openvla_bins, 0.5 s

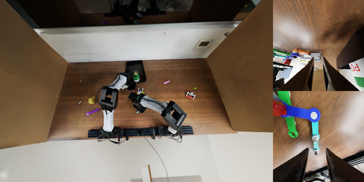R 27 163 865, -1 47 88, 77 56 -30, 42. L -9 -28 941, 49 37 79, 2 -91 41, 22. Camera 910, -1 -37 -93

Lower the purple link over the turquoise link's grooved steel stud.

128 128 127 128 128 128 113 99 139 108 125 113 124 60
